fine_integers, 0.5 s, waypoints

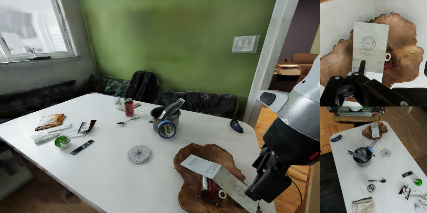R 264 279 160, 19 4 -98, -16 99 1, 88. Camera 247 563 447, 71 -57 -43, -63 -77 -2
26411,27876,16017,-2312,29369,394,8760

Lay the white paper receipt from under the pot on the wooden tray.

26384,27288,15784,-2289,29503,200,8756
